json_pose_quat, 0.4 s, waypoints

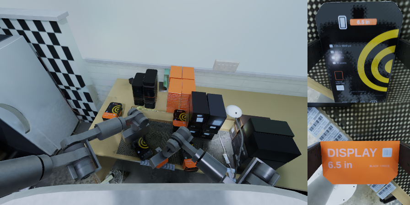R 414 -35 37, 20 14 -97, 57 -82 0, 87. L 537 108 13, 0 0 -100, 56 -83 0, 94. Base. Camera 61 1 911, 69 0 -73, 0 -100 0
{"right": {"position": [0.414, -0.035, 0.037], "rotation": [0.038, -0.947, -0.298, -0.117], "gripper": 0.087}, "left": {"position": [0.537, 0.108, 0.013], "rotation": [0.001, 0.956, 0.295, -0.002], "gripper": 0.094}, "base": [0.000, 0.000, 0.000]}

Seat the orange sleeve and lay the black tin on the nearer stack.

{"right": {"position": [0.414, -0.035, 0.036], "rotation": [0.036, -0.948, -0.296, -0.113], "gripper": 0.084}, "left": {"rotation": [-0.002, 0.954, 0.300, 0.003], "gripper": 0.084}, "base": [0.000, 0.000, 0.001]}
